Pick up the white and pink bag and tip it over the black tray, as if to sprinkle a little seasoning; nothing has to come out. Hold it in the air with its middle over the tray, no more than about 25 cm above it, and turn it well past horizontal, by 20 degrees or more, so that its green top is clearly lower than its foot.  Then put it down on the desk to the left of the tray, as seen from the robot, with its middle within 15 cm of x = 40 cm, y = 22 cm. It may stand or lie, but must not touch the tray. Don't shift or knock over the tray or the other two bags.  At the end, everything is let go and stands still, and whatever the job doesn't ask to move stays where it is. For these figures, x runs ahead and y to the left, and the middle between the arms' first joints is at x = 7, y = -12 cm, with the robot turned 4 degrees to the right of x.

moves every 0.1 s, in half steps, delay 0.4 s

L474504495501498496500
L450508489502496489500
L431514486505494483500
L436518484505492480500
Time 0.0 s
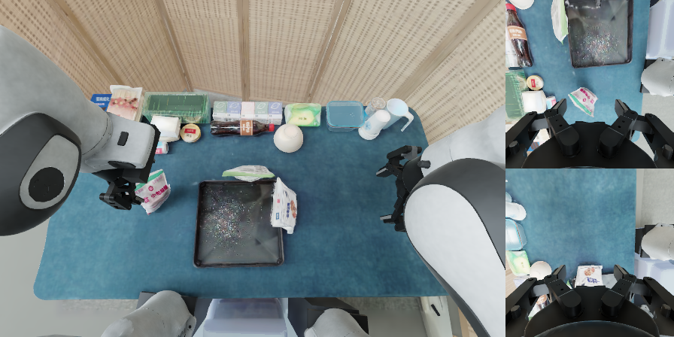C569 R568610275498600502489502401085e558527156 L441614285500600498493498400085e433527168

L440522485505492480500
L461514492502494486500
L463518493504494484500
L459526492505492480500
L441536487506490476500
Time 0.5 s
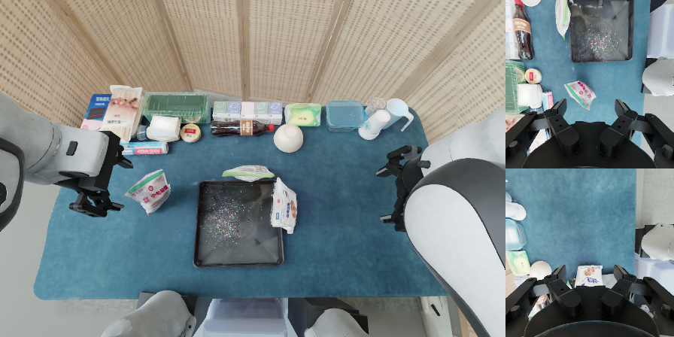C569 R568610275498600502489502401085e558527156 L428617282512599501498501400085e432529164

L446540488507490474500
L456540495506488473500
L465536497503492479500
L469540496505492477500
L472544498507486469500
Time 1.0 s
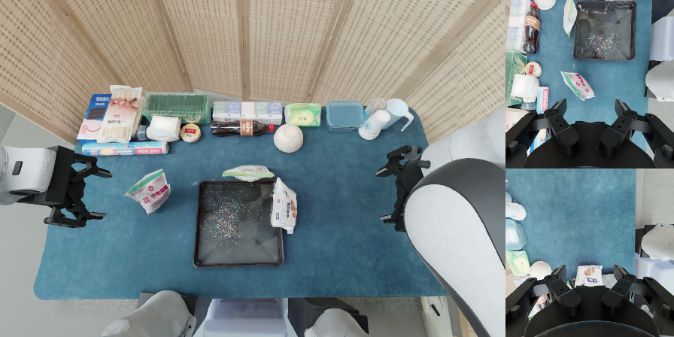C569 R568610275498600502489502401085e558527156 L414624278532594508508506401085e430528165

L467558497508484464500
L473556500507486466500
L488546508507488466500
L487544505510486466500
L490542505509486467500
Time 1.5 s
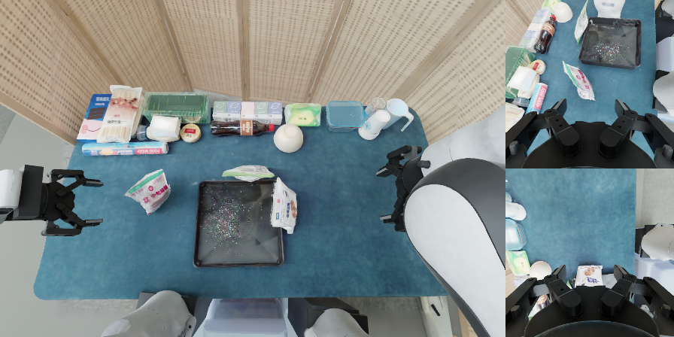C569 R568610275498600502489502401085e558527156 L406635276552584517521507402085e424526173

L495540506509486467500
L500532503503490473500
L495522509504494487500
L495518512505494488500
L497514506505494488500e515530601
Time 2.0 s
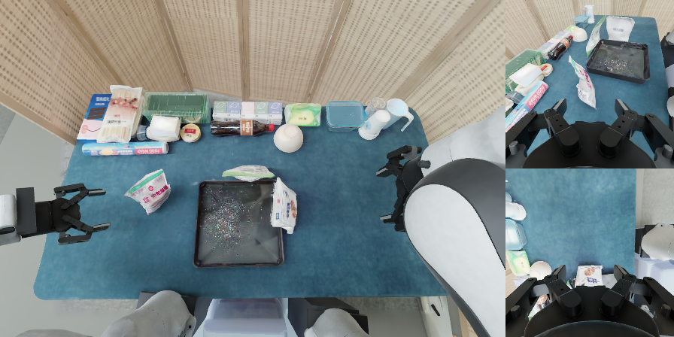C569 R568610275498600502489502401085e558527156 L403647276572562531536504407085e416523195

L496512499505494488500
L499508507504496490500
L503518506501496490500
L500516503
L500508506501498496500
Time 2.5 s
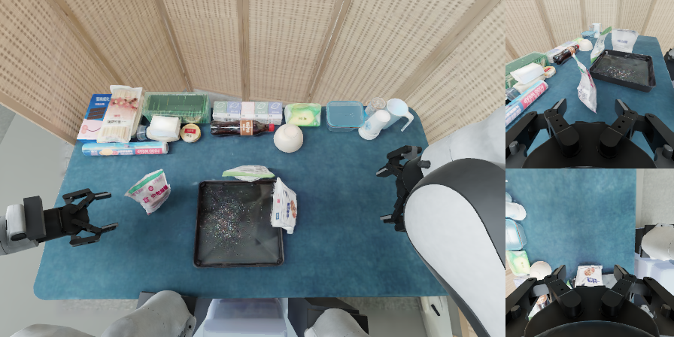C569 R568610275498600502489502401085e558527156 L403653277578550537542502409085e425526236

L500510503503498494500
L501516501503498494500
L500514503
L499504504
hold
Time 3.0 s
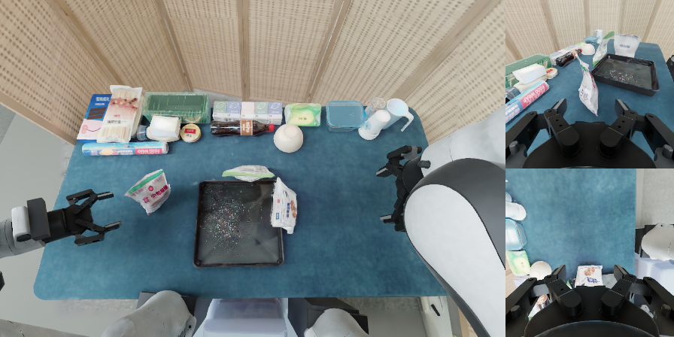C569 R568610275498600502489502401085e558527156 L404655278580544540545500411085e423531244

hold
hold
hold
L509510508
L519520515
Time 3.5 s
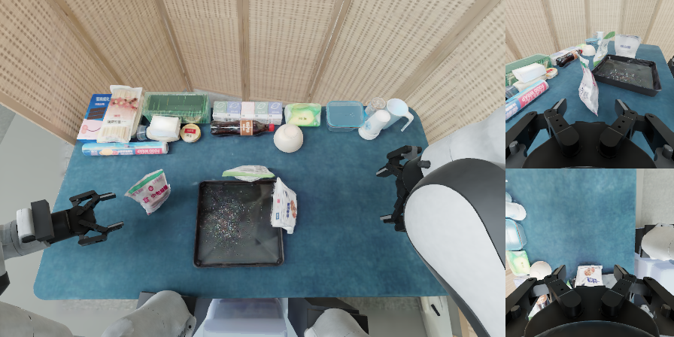C569 R568610275498600502489502401085e558527156 L404657278581543541545500411085e422533247

L531528520
L533528520
L533522520
L530522517
L526520516
L525518515
L523514513
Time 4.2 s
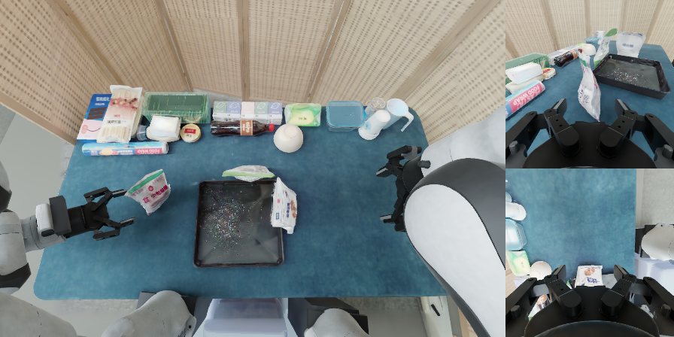C569 R568610275498600502489502401085e558527156 L411662283581542541545500411085e424535251

L522514512
L519514509
L519514509
L513510507500498500460
L507506504500498500460
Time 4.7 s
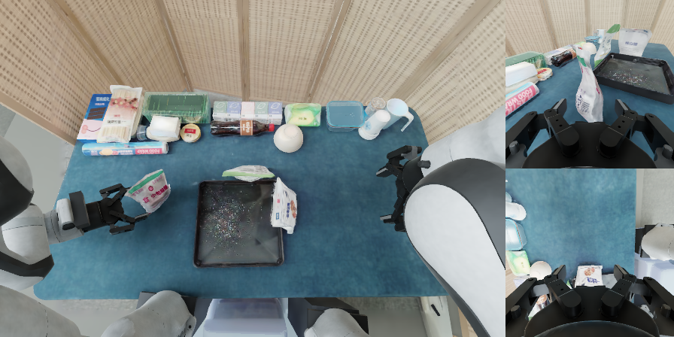C569 R568610275498600502489502401085e558527156 L418666286581542541545500411085e427536253

L500502500500500500460
L501502501500500500460
L501500501500500500460
L500500500500500500460
L500486500499500501460
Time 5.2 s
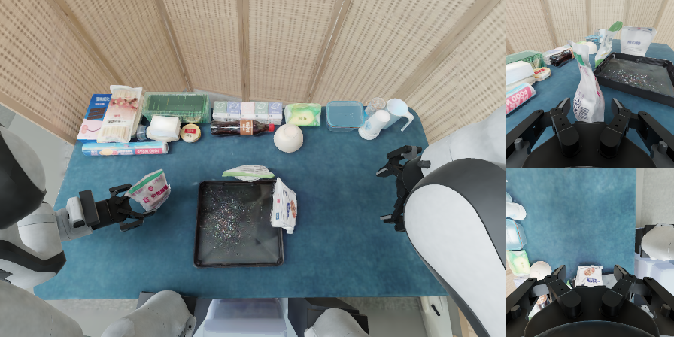C569 R568610275498600502489502401085e558527156 L421668288581542542546500411067e428537254

L500470500499500501460e495470458
L502442504500500500460e493448422
L499428507501500499460
L499434513
L502448518
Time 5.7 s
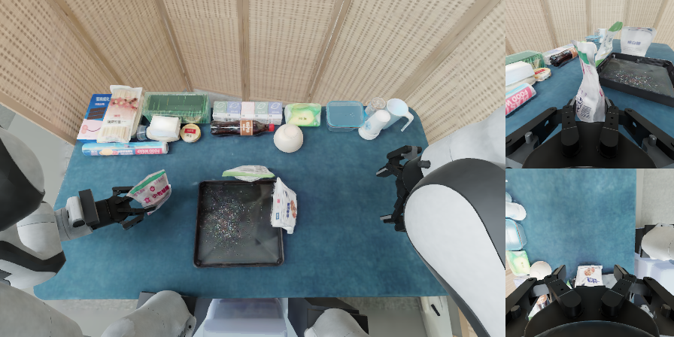C569 R568610275498600502489502401085e558527156 L421667288580543541546500411044e428536252

L503474511
L501492501
L501502496
hold
hold
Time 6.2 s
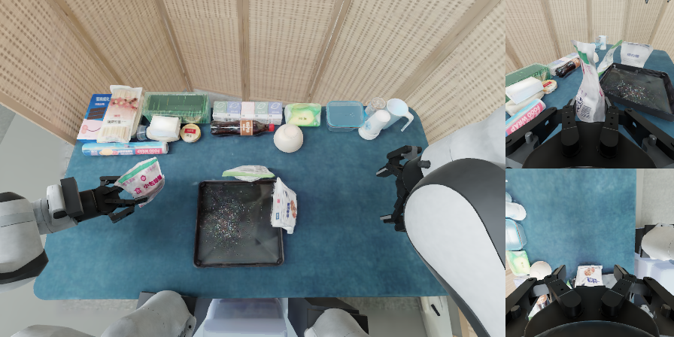C569 R568610275498600502489502401085e558527156 L421652292581542542546500411044e426525233

hold
L522484485501508499490
L547470470501514496490
L539474473501510496490
L536480473501510496490
L547484470500520494490
L562474468500522492490
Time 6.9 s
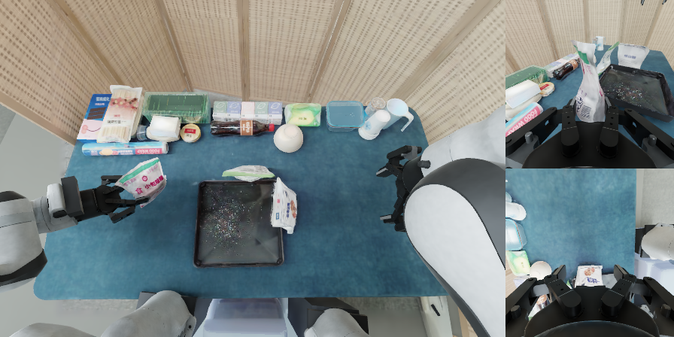C569 R568610275498600502489502401085e558527156 L424650290583541538542500409044e425524229

L555478467495520490490
L557482465494522489490
L547488475494520492490
L547490478488518492490
L551488471483522489490
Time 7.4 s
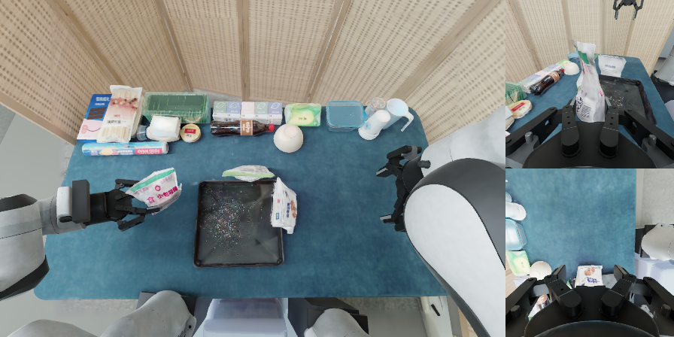C569 R568610275498600502489502401085e558527156 L437644282590536525528498404044e422521216

L536492479488516492490
L532500486484512496490
L539492481477512492490
L554492474469514493490
L546500480465510497490
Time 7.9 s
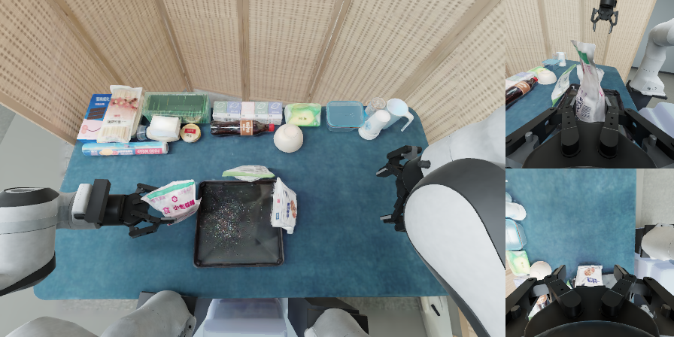C569 R568610275498600502489502401085e558527156 L451640274596528504508487401044e423521216

L539496484466504499490
L536496484465502500490
L535498486465498503490
L532498489468498503490
L520498494482498502490
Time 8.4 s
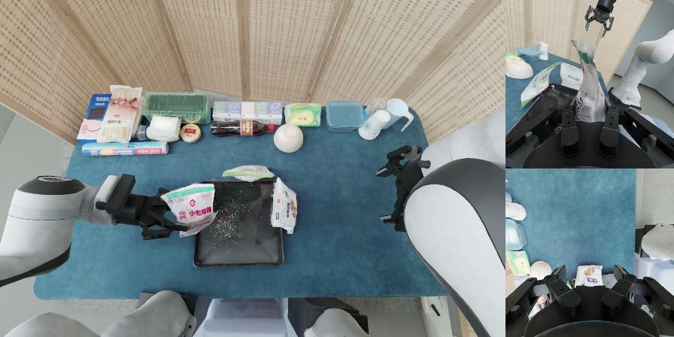C569 R568610275498600502489502401085e558527156 L462639268597523488498461408044e427521222

L515500495483496503490
L515498495479494505490
L520498494480494504490
L513500498487496502490
L511500497486498503490
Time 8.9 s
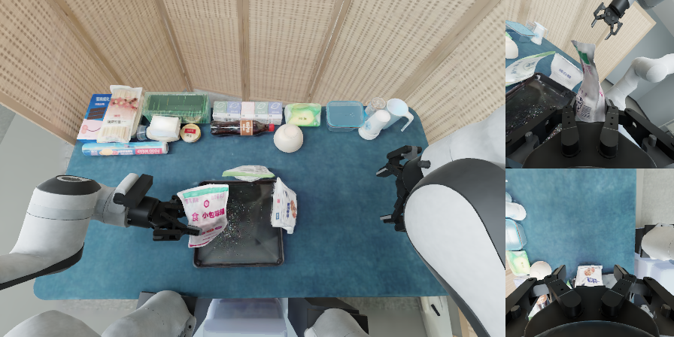C569 R568610275498600502489502401085e558527156 L469639265596521483500436423044e428521221

L513500495480496504490
L515500495480496504490
L511500497485496502490
L507500501465492506490
L501498501441486511490
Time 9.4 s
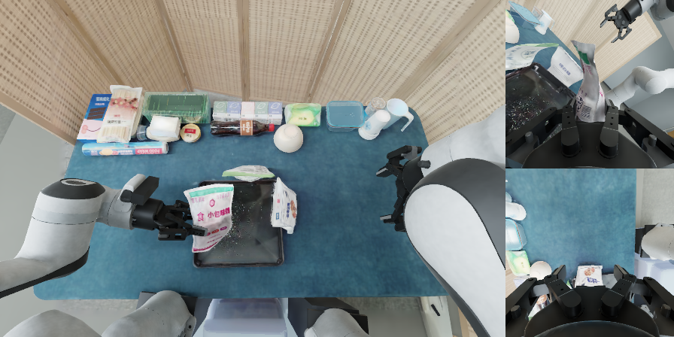C569 R568610275498600502489502401085e558527156 L472638264596521483505424435044e427521219

L500500500424484514490
L500498500413482515490
L501498499407480515490
L500498500404480515490
L501500501409480516490
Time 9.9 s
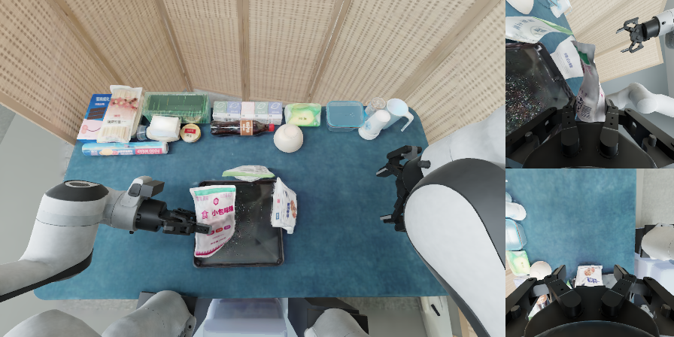C569 R568610275498600502489502401085e558527156 L474639264596521484516404476044e427521218

L501500501414482516490
L500498503435486511490
L500496503452490508490
L501498501475494504490
hold
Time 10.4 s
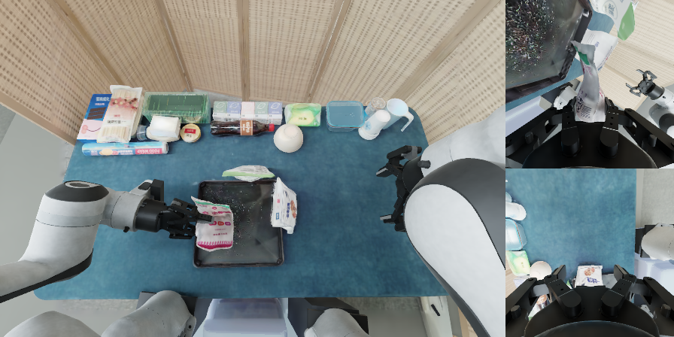C569 R568610275498600502489502401085e558527156 L474639263597521484526420554044e427521218

hold
hold
L500500500522504496490
L500500500545510493490
L500500500567514489490
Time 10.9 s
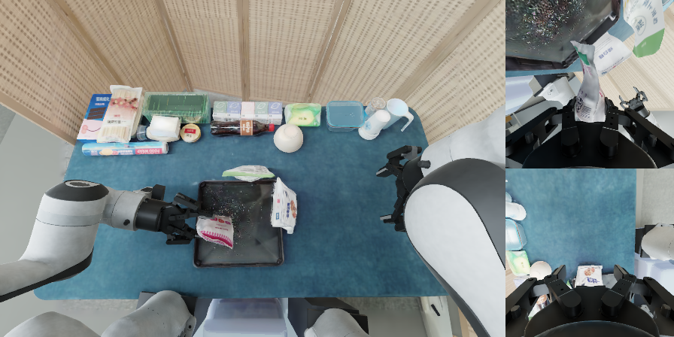C569 R568610275498600502489502401085e558527156 L474639264597521484526441577044e427521218

L500500500584518485490
L500500497591520484490
L500500497594520484490
L499502499590520485490
L499502499587518485490
L500502497575516487490
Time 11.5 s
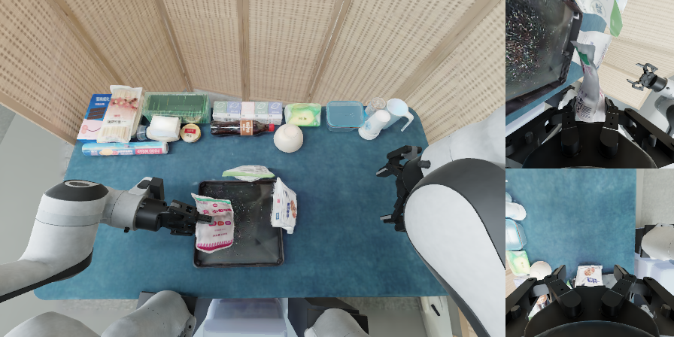C569 R568610275498600502489502401085e558527156 L474638264597520484523404517044e427520218

L500500497562514489490
L472500504542504495490
L441502511527494500490
L447500508514494502490
L453498503514496502490
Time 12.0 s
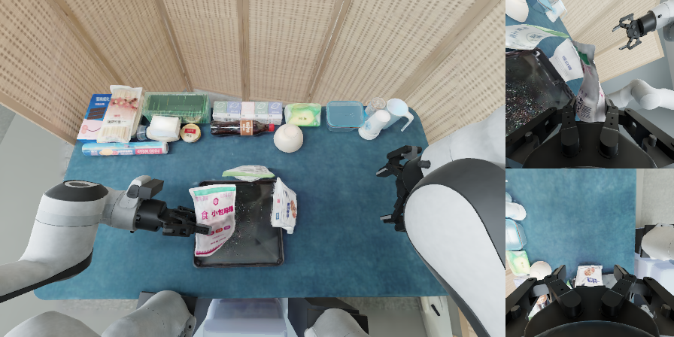C569 R568610275498600502489502401085e558527156 L474638264597521484509416447044e426520217

L449502508521496503490
L428504510523492505490
L428502507521494503490
L435504511523496505490
L435508511521496506490
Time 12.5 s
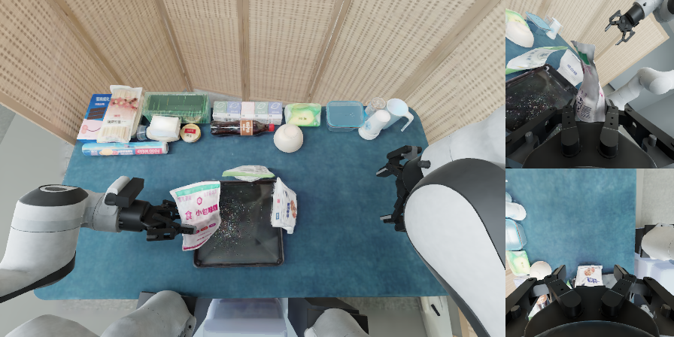C569 R568610275498600502489502401085e558527156 L461639267597525493512433427044e423520215

L434512507523494508490
L432514508526494507490
L445512506519496506490
L448516509520496508490
L441520514527494512490
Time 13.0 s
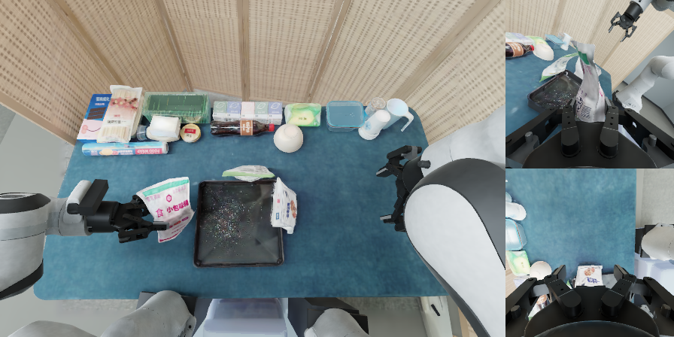C569 R568610275498600502489502401085e558527156 L443641270595530506521451415044e422521216

L454516506519494509490
L461518504519496509490
L458524510527496512490
L445536509525494515490
L458534507522496512490e493518548
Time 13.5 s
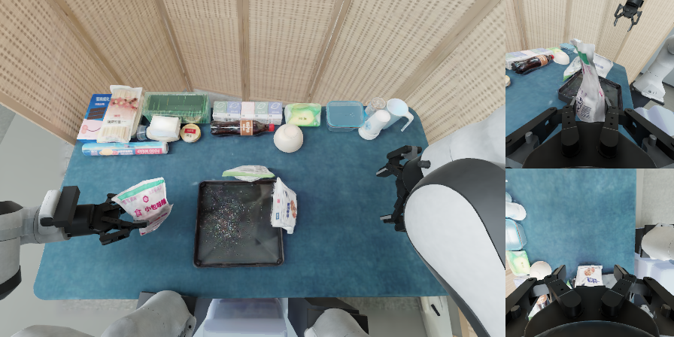C569 R568610275498600502489502401085e558527156 L427646272591536518529472409044e422523223

L469534510517498511490e490520546
L470536505513498509490
L478538504506500505490
L482536508504500501490
L486534503
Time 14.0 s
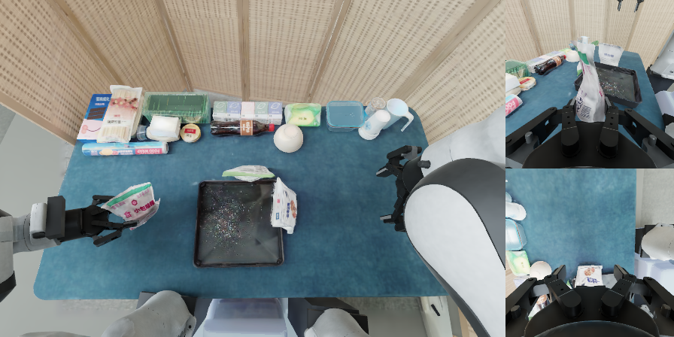C569 R568610275498600502489502401085e558527156 L417653274586541530534496406044e422526234

L487528502
L494516503
L497514503
L497514500
L496518499
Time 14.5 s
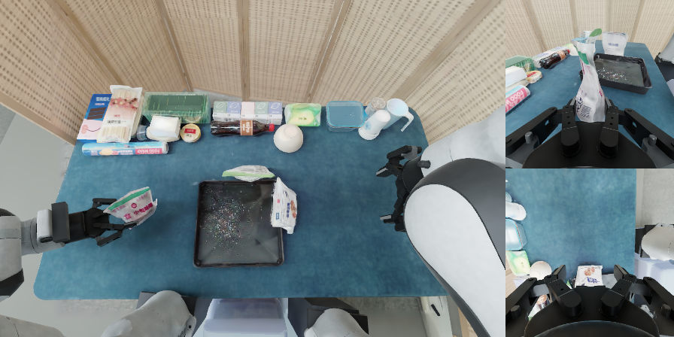C569 R568610275498600502489502401085e558527156 L412662275585542531535500406044e420533246

L496510502
L499510501
L499512501
L500516500
L499510501
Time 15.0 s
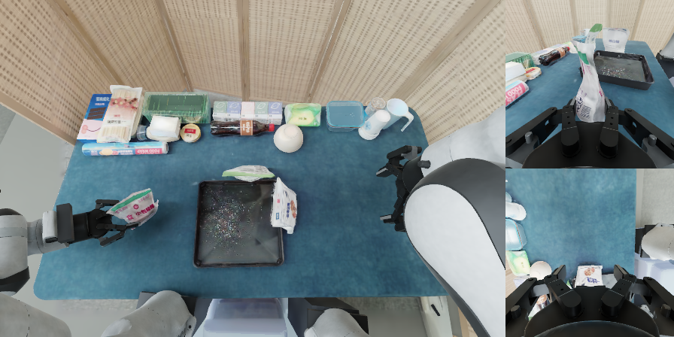C569 R568610275498600502489502401085e558527156 L412666275585542531535500406044e419536251

L499504501
L497504500
L497504500
hold
hold
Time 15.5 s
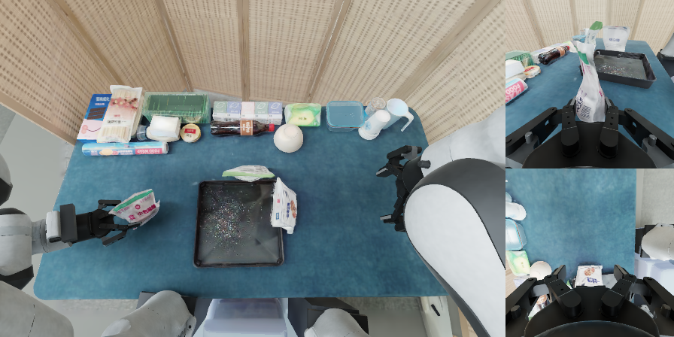C569 R568610275498600502489502401085e558527156 L412668275585542531535500406044e419538253

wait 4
L499502499499500501540
L497502500499500501540
L496500499499500501540
L500496497499500499534
L480480489500500497525
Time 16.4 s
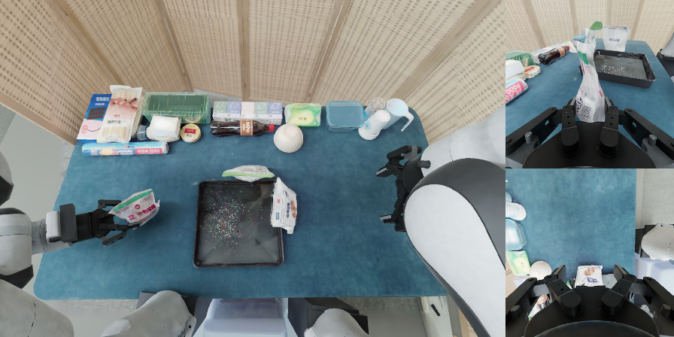C569 R568610275498600502489502401085e558527156 L412668275585542531534500406044e418539254

L457468482500500497516
L432442473500500497507
L425424469
L435404473
L445398477
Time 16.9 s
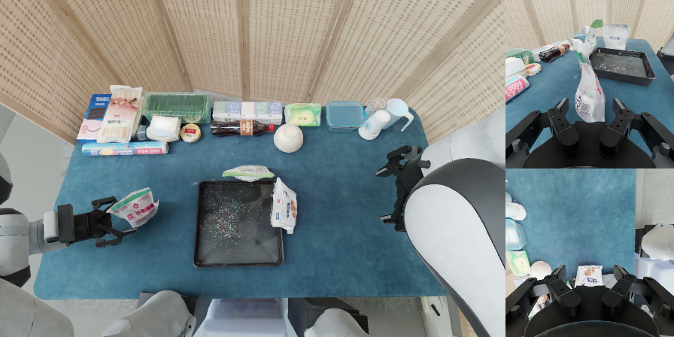C569 R568610275498600502489502401085e558527156 L406667274585543532535500406085e417537251

L477438487e501466443
L500480494e499486475
L513506498
L506500500
L500494500
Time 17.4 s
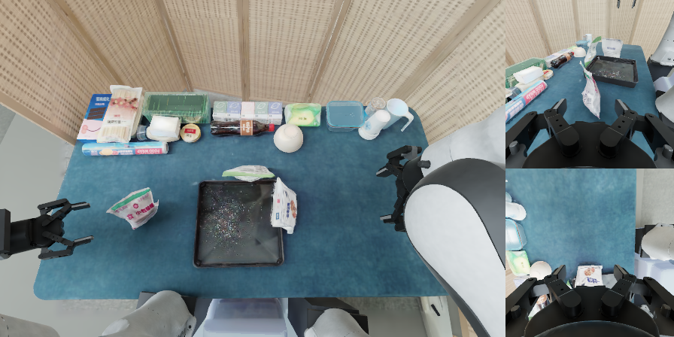C569 R568610275498600502489502401085e558527156 L390646268585543532535500406085e414532242

L501494499
L503496497
L503496497
hold
hold
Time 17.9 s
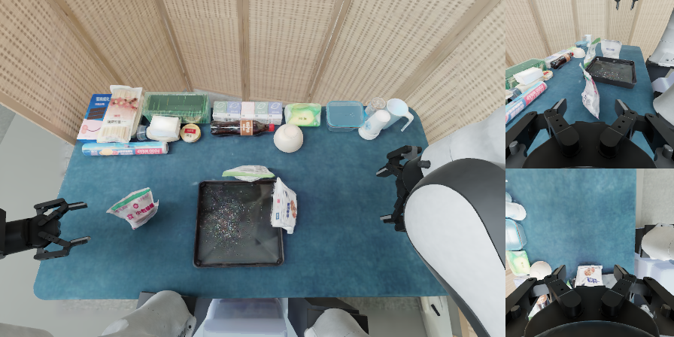C569 R568610275498600502489502401085e558527156 L391647268585543531535500406085e414531240

hold
hold
hold
hold
hold
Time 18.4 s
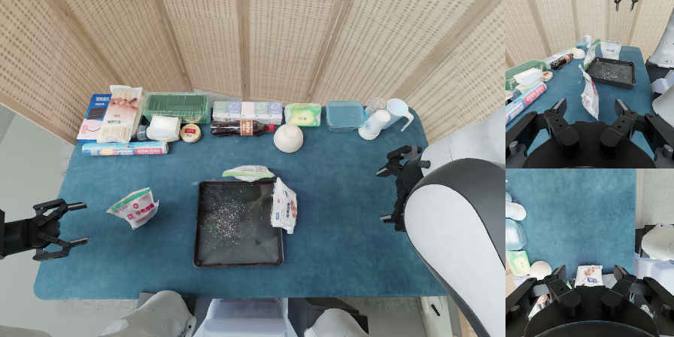C569 R568610275498600502489502401085e558527156 L391647268585542531535500406085e414530239

hold
hold
hold
hold
hold
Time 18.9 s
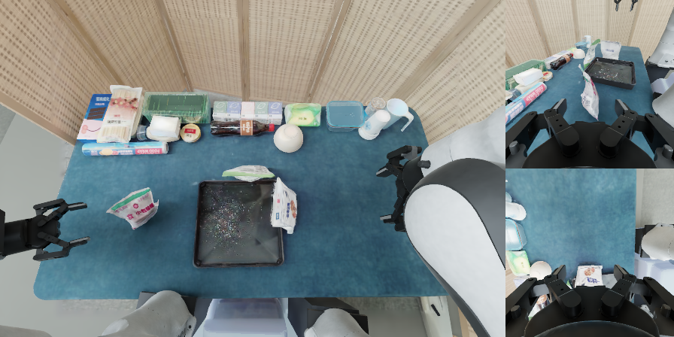C569 R568610275498600502489502401085e558527156 L392647268585542531535499406085e414530239

hold
hold
hold
hold
